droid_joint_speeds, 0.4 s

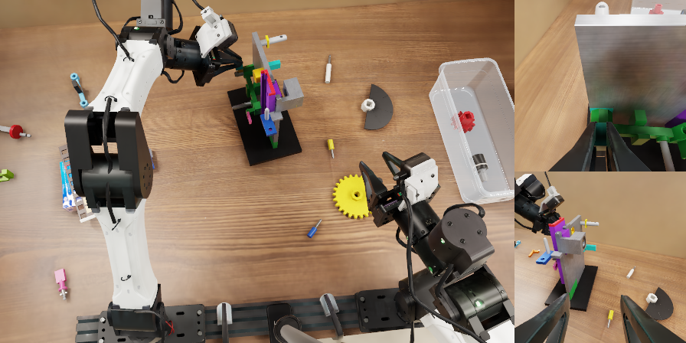R joints 20 8 18 -18 -1 -1, 216 -167 241, 93 35 -14, 35 -94 0, 42. L joints -7 129 108 -40 55 57, 500 55 159, 19 -84 -50, -98 -21 0, 9. Camera -41 47 891, 37 -2 -93, -8 -100 -1

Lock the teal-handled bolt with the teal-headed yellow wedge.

[0.00, 0.00, 0.00, 0.00, 0.00, 0.00, 0.56, -0.03, -0.01, -0.03, 0.05, -0.01, -0.05, 0.94]
